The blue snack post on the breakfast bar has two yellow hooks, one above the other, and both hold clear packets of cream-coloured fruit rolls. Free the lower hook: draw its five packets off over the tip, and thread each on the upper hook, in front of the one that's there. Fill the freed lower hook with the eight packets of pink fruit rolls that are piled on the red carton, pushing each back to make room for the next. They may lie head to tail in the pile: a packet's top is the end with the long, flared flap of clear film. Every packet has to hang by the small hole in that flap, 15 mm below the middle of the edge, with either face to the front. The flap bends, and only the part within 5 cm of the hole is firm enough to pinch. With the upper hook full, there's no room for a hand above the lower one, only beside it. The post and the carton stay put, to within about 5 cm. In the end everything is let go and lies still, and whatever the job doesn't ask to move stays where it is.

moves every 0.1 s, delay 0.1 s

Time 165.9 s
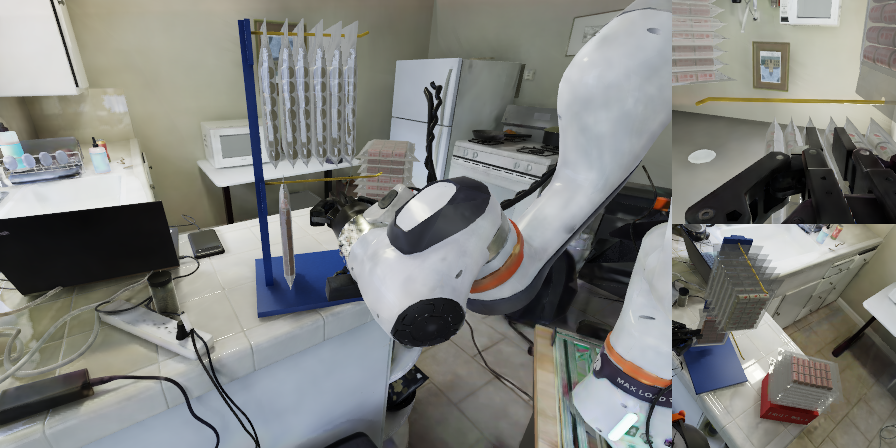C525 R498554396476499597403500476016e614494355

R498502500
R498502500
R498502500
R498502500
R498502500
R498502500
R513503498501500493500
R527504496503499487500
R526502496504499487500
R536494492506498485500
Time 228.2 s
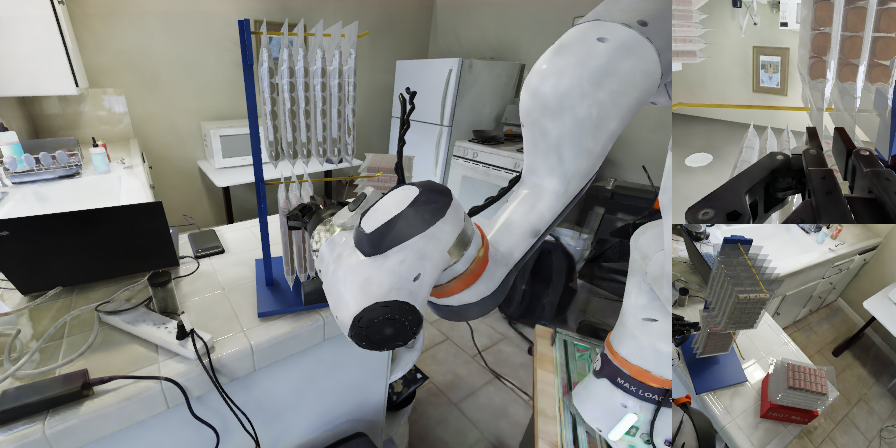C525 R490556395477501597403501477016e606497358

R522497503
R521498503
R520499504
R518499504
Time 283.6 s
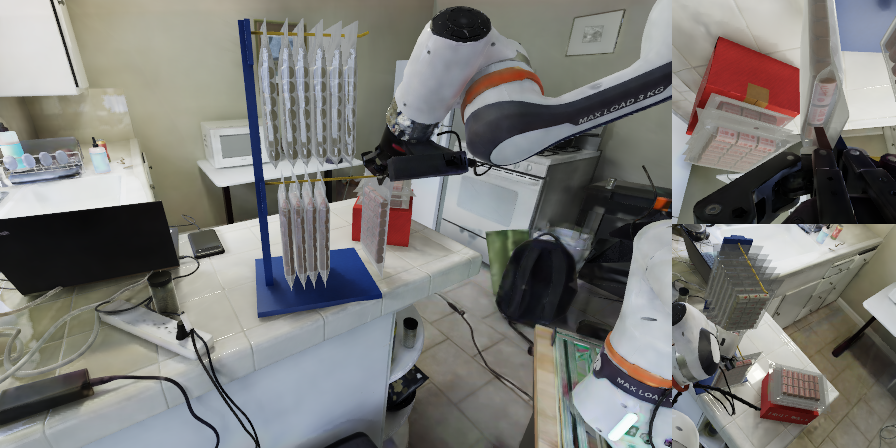C525 R523555422485576563403501476005e647491349

R487501500
R489500500
R492500501
R495500501
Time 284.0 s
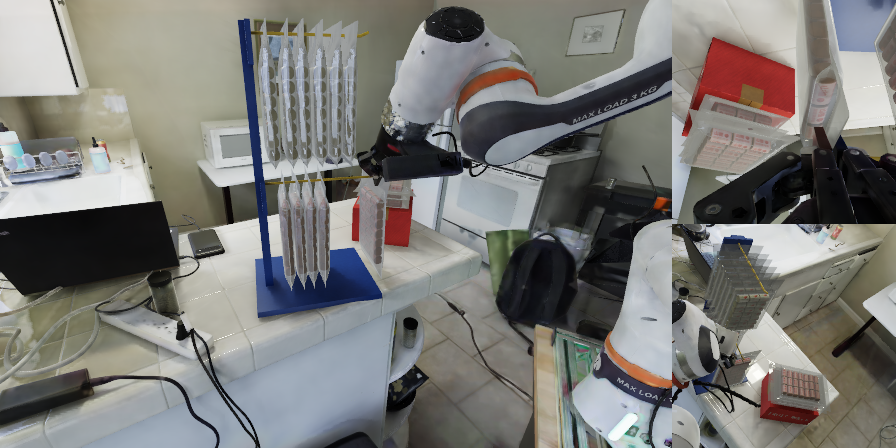C525 R521556422485576563403500476005e645491350

hold
hold
R503499500
R503499500
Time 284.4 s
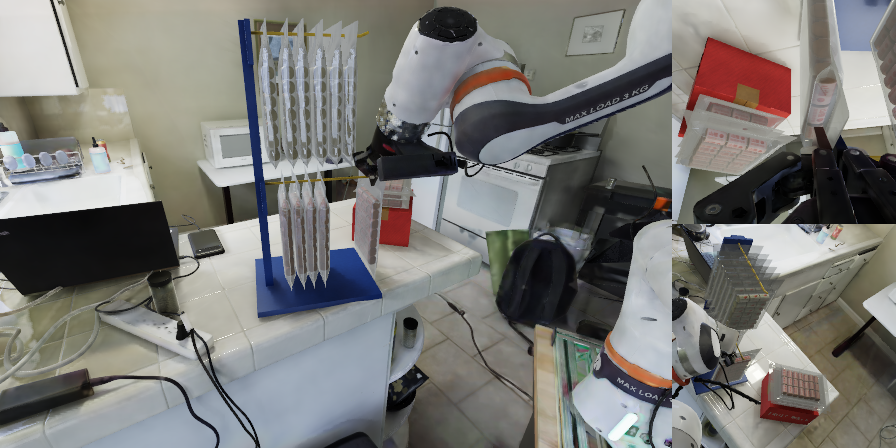C525 R519556422485577563403500477005e644491351

R503499500
R503499500
R503500500
R503500500
R503500500
R503500499
R503500499
R502500499
R502500499
R502500499
R502501499
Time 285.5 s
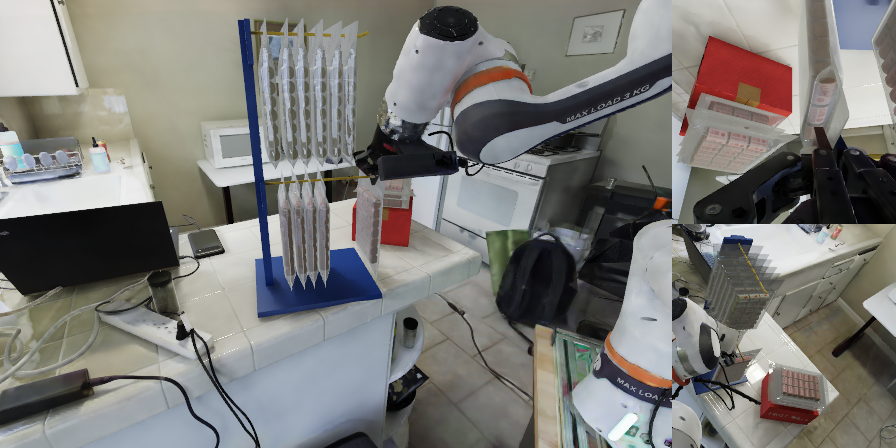C525 R519555422485576563403500477005e644491351

R501501499
R501502499
hold
hold
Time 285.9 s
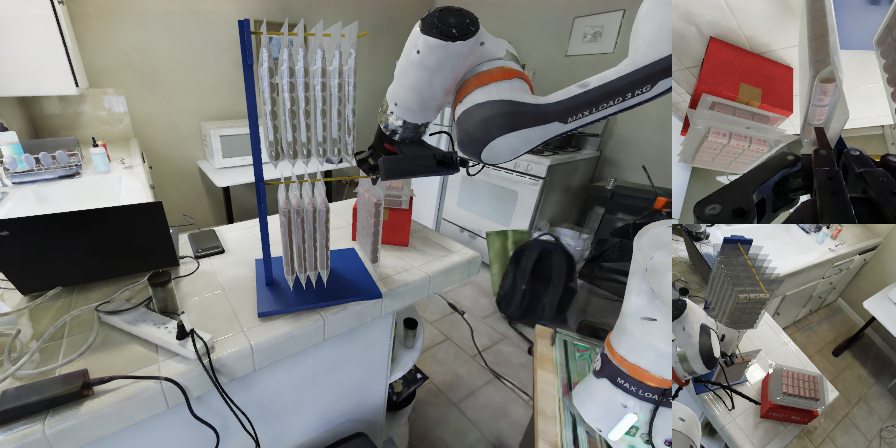C525 R520556422485576563403500477005e644491350

hold
hold
hold
R499500500499500500514
R499500500499500500511
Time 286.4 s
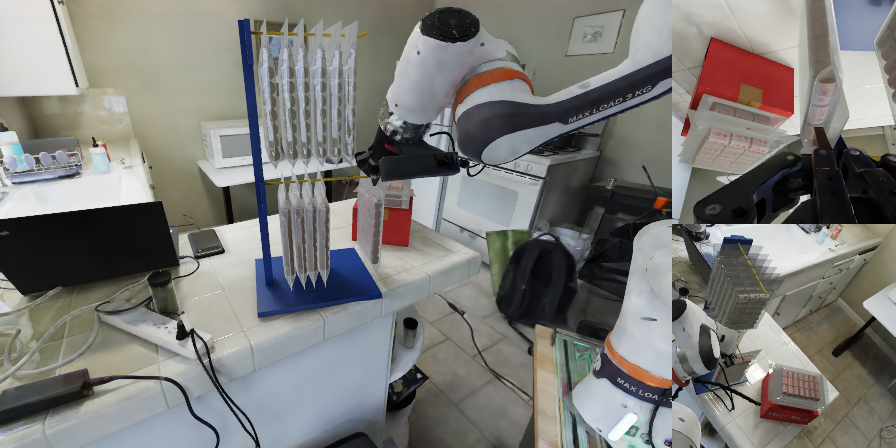C525 R520556422485576563403500477005e644491350

R499500500499500500510
hold
R498504500
R498505500
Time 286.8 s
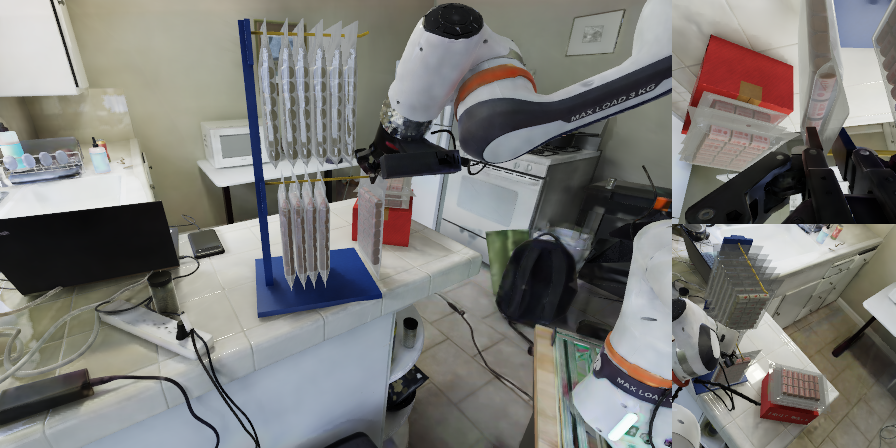C525 R520554422485576563403500477016e645491350

R498505500
R498505500
R498504500
R499503500
hold
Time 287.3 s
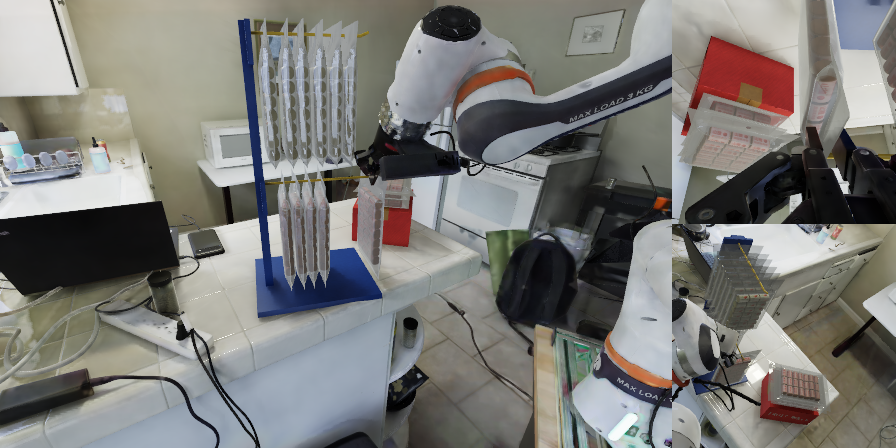C525 R520555422485576563403500477016e645491350

hold
R499499499503499501500
R499498499506499502500
R499498499512499503500
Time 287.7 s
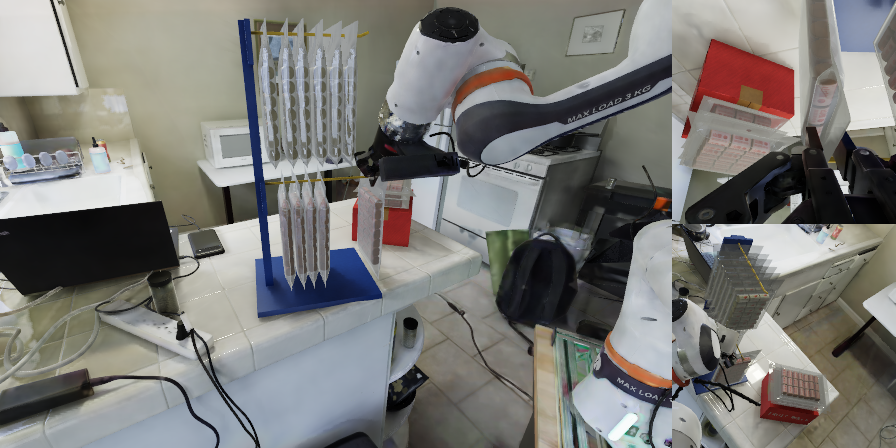C525 R520556422485577563403500477016e644491350

R499499498518499505500
R500501497523500507500
R502502497525499508500
R505501498526499509500
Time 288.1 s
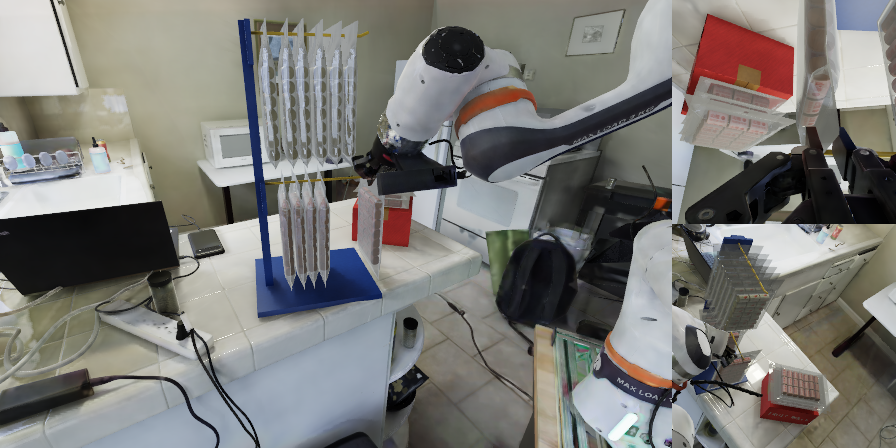C525 R518556422484563576403502477016e644491349

R507500499526499509500
R507498499526499509500
R508497499527499509500
R509496499527499509500
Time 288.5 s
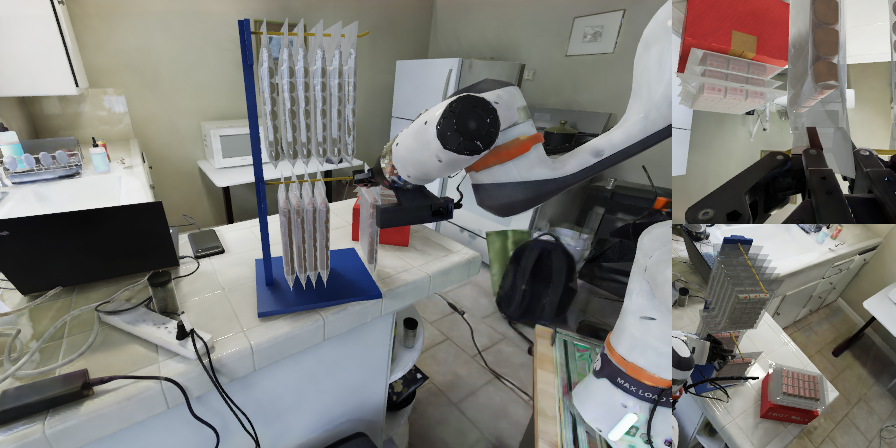C525 R518556421479541589403501477016e643491346

R509496498527499508500
R507497498526499508500
R505498498526499508500
R503500499521499506500
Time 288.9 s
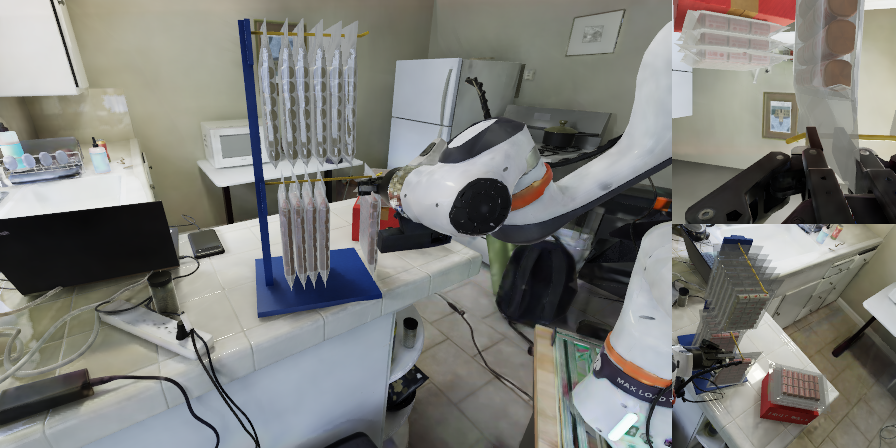C525 R520555420478518596403501477016e641492344

R501501500516499505500
R499501501510499504500
R499499502507498503500
R499498502505498502484
